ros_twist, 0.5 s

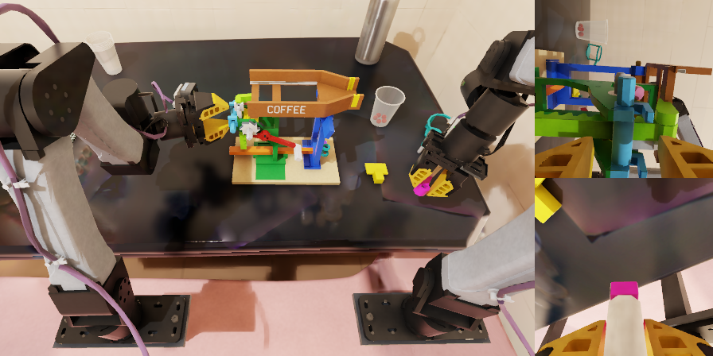R 209 -286 101, -16 24 -96, -60 -79 -10, 19. L 360 94 137, 25 -97 0, 7 2 100, 36. Camera -81 11 547, 57 -1 -82, -1 -100 0

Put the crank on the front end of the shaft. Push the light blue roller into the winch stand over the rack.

right_twist: {linear: {x: 0.021, y: 0.153, z: 0.079}, angular: {x: -0.25, y: -0.82, z: 0.80}}
right_gripper: {position: 0.000}
left_twist: {linear: {x: 0.063, y: 0.001, z: 0.104}, angular: {x: 0.39, y: -0.34, z: 0.20}}
left_gripper: {position: 0.037}
